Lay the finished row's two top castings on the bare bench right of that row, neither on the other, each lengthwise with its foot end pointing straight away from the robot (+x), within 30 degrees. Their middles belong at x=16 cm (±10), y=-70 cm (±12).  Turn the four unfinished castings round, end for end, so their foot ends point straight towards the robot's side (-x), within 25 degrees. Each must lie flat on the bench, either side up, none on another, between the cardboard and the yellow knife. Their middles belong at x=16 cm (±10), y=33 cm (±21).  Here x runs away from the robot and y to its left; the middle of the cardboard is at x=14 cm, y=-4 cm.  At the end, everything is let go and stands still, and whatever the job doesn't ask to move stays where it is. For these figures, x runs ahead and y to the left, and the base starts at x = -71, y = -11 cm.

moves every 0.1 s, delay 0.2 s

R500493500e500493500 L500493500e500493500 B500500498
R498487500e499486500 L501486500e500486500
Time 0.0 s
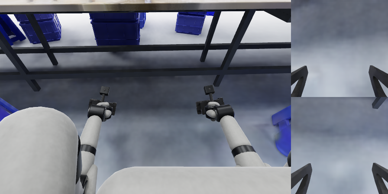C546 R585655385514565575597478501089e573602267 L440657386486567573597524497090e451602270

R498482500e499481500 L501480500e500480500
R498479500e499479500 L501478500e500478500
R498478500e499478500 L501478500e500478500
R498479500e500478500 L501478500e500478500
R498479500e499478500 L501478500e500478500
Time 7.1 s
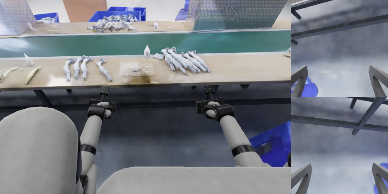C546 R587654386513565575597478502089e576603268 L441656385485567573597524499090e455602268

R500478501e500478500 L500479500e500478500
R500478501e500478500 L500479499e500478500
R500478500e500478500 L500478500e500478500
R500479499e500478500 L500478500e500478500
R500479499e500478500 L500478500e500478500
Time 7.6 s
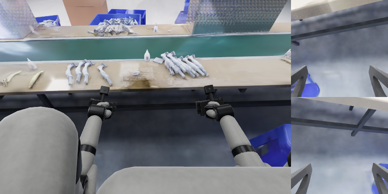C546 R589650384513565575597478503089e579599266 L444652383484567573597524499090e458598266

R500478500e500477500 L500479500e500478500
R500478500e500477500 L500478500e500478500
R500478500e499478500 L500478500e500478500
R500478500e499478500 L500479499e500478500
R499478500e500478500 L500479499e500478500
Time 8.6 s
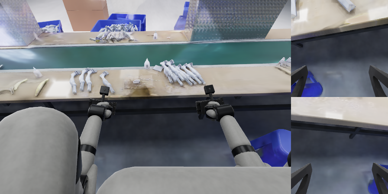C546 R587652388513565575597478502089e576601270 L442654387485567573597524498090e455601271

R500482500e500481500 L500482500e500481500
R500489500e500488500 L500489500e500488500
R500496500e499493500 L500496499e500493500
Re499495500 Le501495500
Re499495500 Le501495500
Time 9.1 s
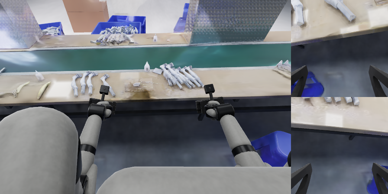C546 R586655385513565575597478503089e577605266 L441658383485567573597524499090e455605266

Re499495500 Le501495501
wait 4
R499498496 L497497496499501500500
R497497493498499500500 L494495491497501500500
R492495484496498501460 L486490479494503499500
R489496475494497502460 L480490468491505498500
R484496465492496503465 L469486457488505499500
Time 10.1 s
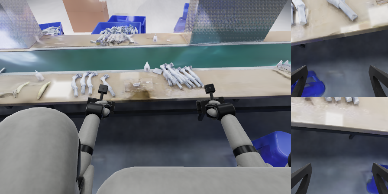C546 R586654383512566574597478504082e578606264 L440655381486569571597523497090e451604264

R481497458490495503485 L468484451487506498500
R477495455489495504500 L468482450486506497500
R478494453488495504500 L467483449485506498500
R478493453488495504500 L469483449486506498500
R479492454489495505500 L469482450486506498500
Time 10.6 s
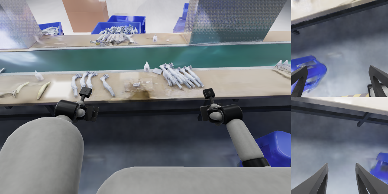C546 R577651364505577563598484512040e581607254 L425647359495582556597516485090e435599251

R480493455489496505500 L470484448485506497500
R481494455489497505500 L470483449485506497500
R485494463491498504500 L474486454486505497500
R486494470493498504500 L479490458487504497500
R491496481496499503500 L487495470490502498500
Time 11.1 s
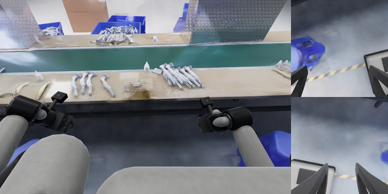C546 R567647342495588547597494522040e583609245 L409636336504593537596507473090e419585239

R494497488498499502500 L492499480493501499500
R498499494 L499501490497501498500
R499498498 L498500495
hold
hold
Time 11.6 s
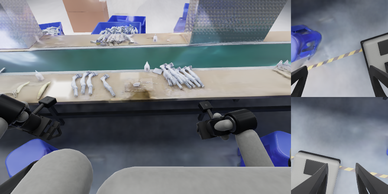C546 R564646335491591542597498524040e582609241 L404633325507596526595501470090e415577234

hold
hold
B505500501
B510500501
B515500501
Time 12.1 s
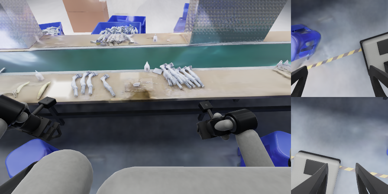C546 R564646334491590542597499524040e582609241 L404633325507597525595501470090e415577234

B518500500
B519500500
B519500501
B519500501
B519501501
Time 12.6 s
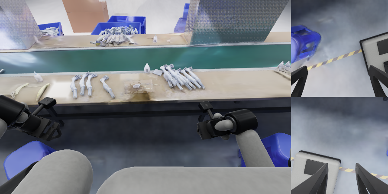C546 R561645337491591542597499523040e579608243 L401632329508597525595500469090e412576237

B519501500
B519501500
B519501501
B519501501
B519501501
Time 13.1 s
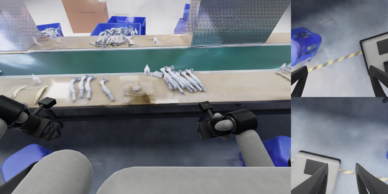C546 R563644335491591542597499523040e580607241 L403631327508597525595500469090e413575236

B519501501
B519501501
B519501500
B519501500
B519501501
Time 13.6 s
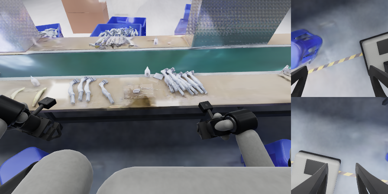C546 R564646336491591542597499524040e582609243 L404633326507597525595500470090e415577235

B519501501
B519501501
B519501501
B519501501
B519501500
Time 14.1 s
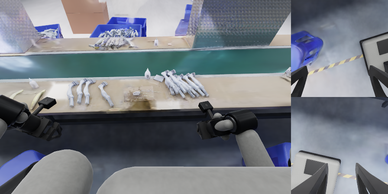C546 R565645333491591542597499523040e583608239 L405632324507597525595500470090e416575233

B519501500
B519501501
B519501501
B519501501
B519501501
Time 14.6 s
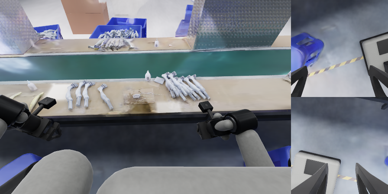C546 R567642340491591542597499523040e584605246 L407629332508597525595500469090e417573241

B519501501
B519502500
B519502500
B519502501
B519501501
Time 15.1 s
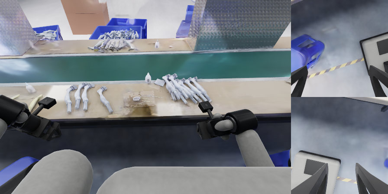C546 R563647333491591542597499523040e581610240 L403634324507597525595500470090e414578233

B519501501
B519501501
B519501501
B519501501
B519501501
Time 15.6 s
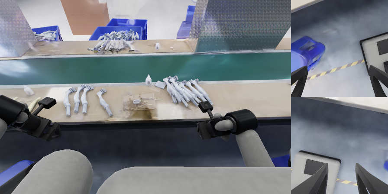C546 R562644338491591541597499524040e581607245 L402632328507597525596500470090e414575237

B519501501
B519501500
B519501500
B519501501
B519501501
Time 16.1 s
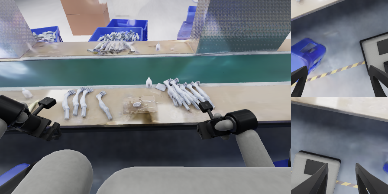C547 R563645335491591542597499524040e581608242 L403633326507597525595500470090e414576235

B519501501
B519501501
B519501501
B519501500
B519501500
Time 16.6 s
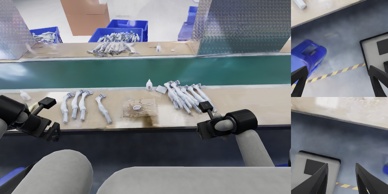C546 R565644339491591542597499524040e583607246 L405631329507597525595500470090e416575238

B519502501
B519502501
B519502501
B519501501
B519501501
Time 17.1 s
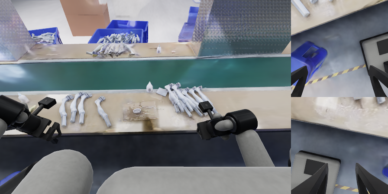C547 R562645334491591542597499524040e580608241 L402632325507597525595500470090e413576234

B519501501
B519501501
B519501500
B519501500
B519501501
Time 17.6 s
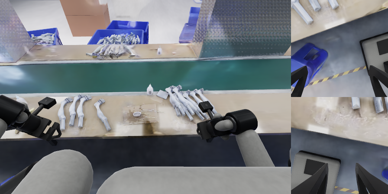C546 R564643335491591542597499523040e582606241 L405630326508597525595500470090e415573234

B519501501
B519501501
B519501501
B519501501
B519501501
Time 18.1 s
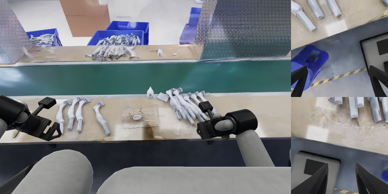C546 R562645335491591542597499523040e580608242 L402633326508597525595500470090e413576235

B519501501
B519501500
B519501500
B519501501
B519501501
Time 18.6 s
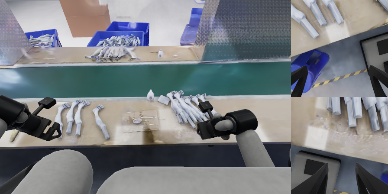C546 R563643337491591542597499524040e582606244 L403630328507597525595500470090e415574236

B519502501
B519502501
B519502501
B519501501
B519501500
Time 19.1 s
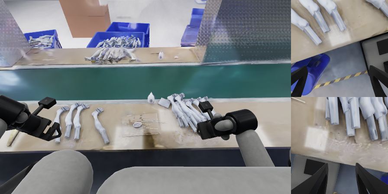C546 R564643336491591542597499523040e581606242 L404631327508597525595500469090e414574236

B519501500
B519501501
B519501501
B519501501
B519501501
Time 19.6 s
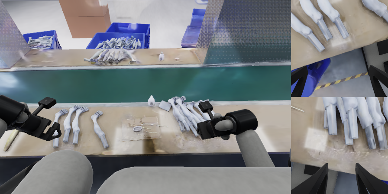C546 R566643335491591542597499524040e584606242 L406630326507597525595500470090e418574235

B519501501
B519501501
B519501501
B519501501
B519501500
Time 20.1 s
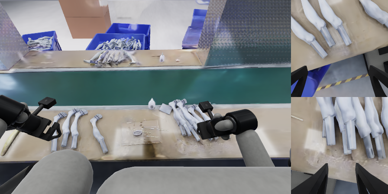C546 R565646336491591541597499524040e584609243 L405633326507597525595500470090e417576235

B519501500
B519501501
B519501501
B519501501
B519501501
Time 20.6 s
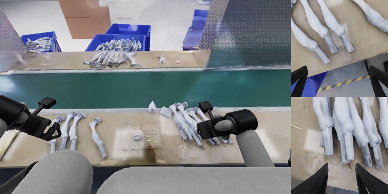C546 R561644334491591542597499523040e578607241 L401632326508597525595500469090e412575235

B519502501
B519502500
B519502500
B519501501
B519501501
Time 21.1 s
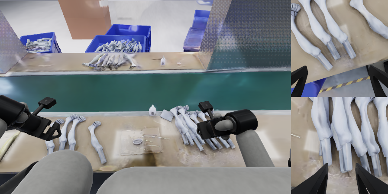C546 R563644337491591542597499523040e581607243 L403631328508597525595500470090e414575237

B519501501
B519501501
B519501501
B519501500
B519501501
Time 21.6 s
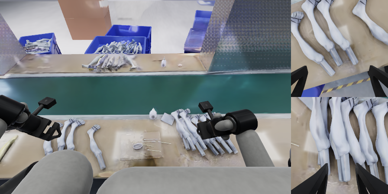C546 R561643337491591542597499524040e580606243 L402631327507597525595500470090e413574236

B519501501
B519501501
B519501501
B519501500
B519501500
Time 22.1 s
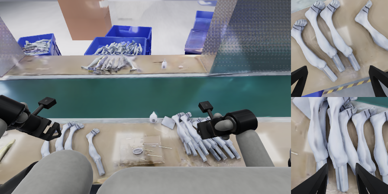C546 R564643335491591542597499523040e582606241 L405630326508597525595500470090e415574234

B519501501
B519501501
B519501501
B519501501
B519501501
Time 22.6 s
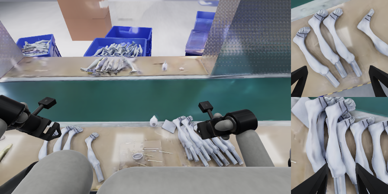C546 R559648334491591542597499523040e577611241 L399635325508597525595500469090e410579234

B514501500
B509501500
hold
hold
hold
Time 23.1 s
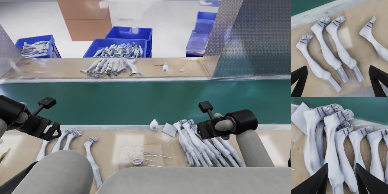C546 R564643337490591541597499526040e583606244 L404631325507597525596500472090e417574234

hold
R496505501
R492510502
R486520504499501500500
R484526505
R489527504
R496524503
R501521502
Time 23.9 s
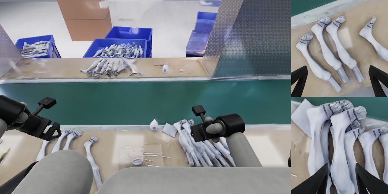C546 R558652338489591540597500526040e580607244 L404631324507597525596500472090e417574234

R500519499
R500512499
R500508499
R500504499500500499460
R500502499500500499460
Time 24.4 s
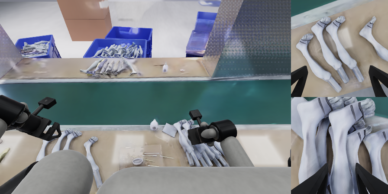C546 R558660339490591541597500525040e580608244 L404631324507597525596500472090e417574234

R500501499500500499473
R500501499500500499473
R500501499500500499473
R500497499
R500493499
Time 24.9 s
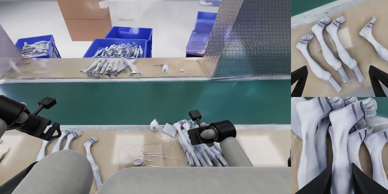C546 R558660339490591541597499525028e580608244 L404631324507597525596500472090e417574234

R500481500
R501471500
R500471502
R502477503
R501486503
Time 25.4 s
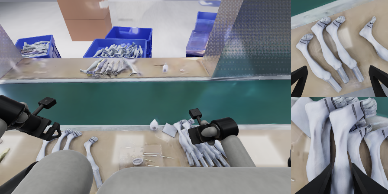C546 R557655337490591539597499526028e579608244 L404631324507597525596500472090e417574234

R501491503
R502495502
R502495502
R502495502
R502495502
R501496502
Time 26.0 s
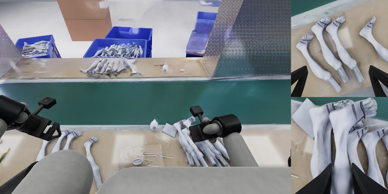C546 R557651337490591539597499525028e579608245 L404631324507597525596500472090e417574234

R501497502
R500498501
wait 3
R506498499
R512497498500501500490
R529496494500502500490
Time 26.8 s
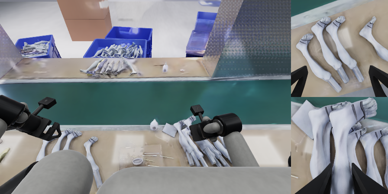C546 R557650338491591540597499525028e580607245 L404631324507597525596500472090e417574234

R538498490
R552501487499501500490
R555502486499501501490
R559502486500502500490
R557503486e534476481
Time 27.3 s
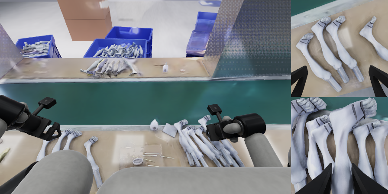C546 R577648337493591541598499520028e589604241 L404631324507597525596500472090e417574234

R556505485499501501490e533474483
R561505484498502500490
R559504486
R558504486498501501490
R559504486498502501490
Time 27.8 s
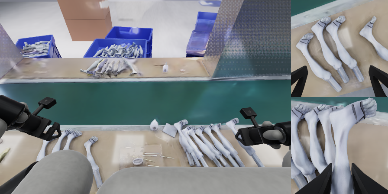C546 R608647332495590543599498516028e603594233 L404631324507597525596500472090e417574234

R560503487499502501490
R560503487500502500490
R560502486
R556507487499501500490
R554512489499501500490
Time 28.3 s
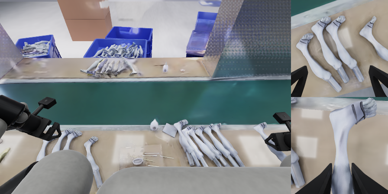C546 R639648328496590543599499511028e611586231 L404631324507597525596500472090e417574234

R540521492
R527525497500500500490
R511527499
R504524502
R502519503
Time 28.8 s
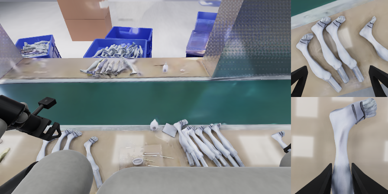C546 R660658323497591542600500508028e614582236 L404631325507597525596500472090e417574234

R502517501
R503509501
R502505501
R502502501500499499524
R501501500500499499524
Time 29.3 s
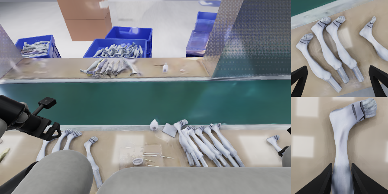C546 R660667323496591542600500508028e613584240 L404631324507597525596500472090e417574234

R501501499500499500522
R501501498500500500505
R500501498
R500501498
R500501498
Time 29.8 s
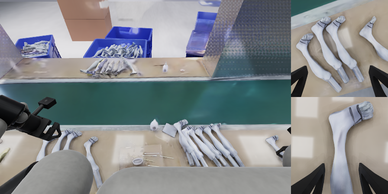C546 R661667324497590543600500508049e613584241 L404631324507597525596500472090e417574234

hold
R500496499
R500491499
R500479499
R500469499
R498458500499499500492
R495454498499499501491
R483464499499498501494
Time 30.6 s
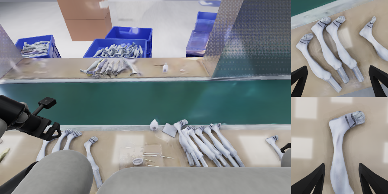C546 R662657324498590543600498508048e614582237 L404631324507597525596500472090e417574234

R473478499
R455494500498498502500
R448501500498499502500
R442502503499498501500
R440500505
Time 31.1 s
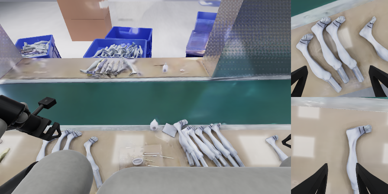C546 R649644326497590543599499511041e613582231 L404631324507597525596500472090e417574234

R437502504499498501500e481520496
R438501505
R441496509501499500500
R441494510501498500500
R441496508
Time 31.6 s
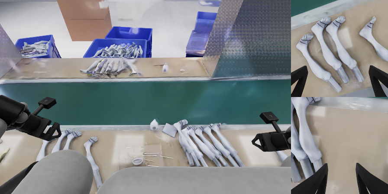C546 R618645327495591541599499514041e605591229 L404631324507597525596500472090e417574234

R442496508500498500500
R442495509e483514513
R443495509501498500500e482513515
R441495509501497500500
R441495509
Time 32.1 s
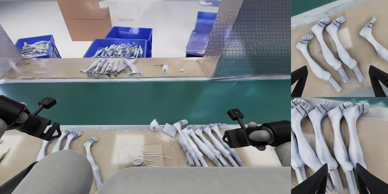C546 R588646330493591541598499518041e595600233 L404631324507597525596500472090e417574234

R442494509501498500500
R443494510
R450496508500499500500
R456497507500499500500
R472498504
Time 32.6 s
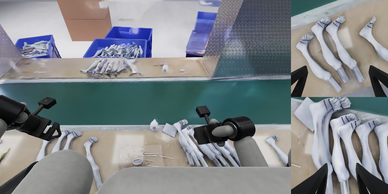C546 R557645333491591541597500523041e580607240 L404631324507597525596500472090e417574234

R482498503
R496499501
hold
hold
hold
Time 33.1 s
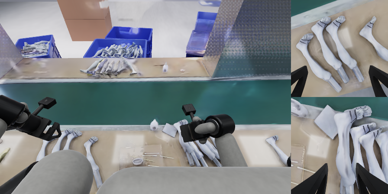C546 R546645334490590542597500523041e571610244 L404631324507597525596500472090e417574234

hold
hold
hold
hold
R500498501
